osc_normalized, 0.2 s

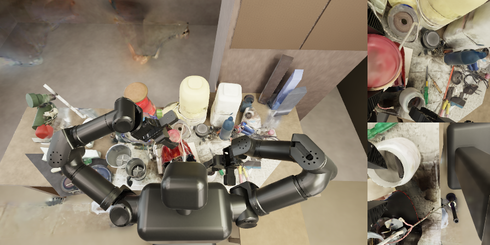R 227 -135 148, 1 43 -90, 3 90 43, 48. L 330 48 328, 21 -48 -85, -92 -39 -1, 77. Camera -88 2 1229, 49 0 -87, -1 -100 0

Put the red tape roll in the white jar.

[-0.001, -0.003, 0.000, 0.002, -0.004, 0.001, -0.05, 0.000, 0.000, 0.000, 0.000, 0.000, 0.000, -0.26]
